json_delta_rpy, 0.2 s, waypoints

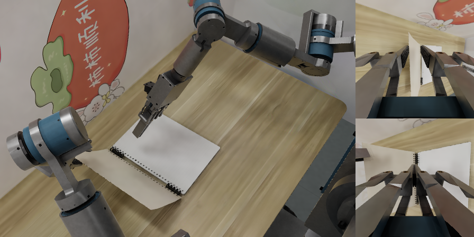R 542 68 126, 31 37 -87, 1 -92 -39, 0. L 584 221 157, 32 -41 -86, 2 -90 44, 31. Camera 93 473 953, 38 -48 -79, -79 -62 0

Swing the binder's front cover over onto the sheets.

{"right": {"position": {"x": -30.0, "y": -27.5, "z": 36.3}, "rotation": {"roll": 1.5, "pitch": 5.6, "yaw": 3.0}}, "left": {"position": {"x": -1.9, "y": 0.8, "z": -3.8}, "rotation": {"roll": 0.0, "pitch": 0.3, "yaw": 0.1}}}
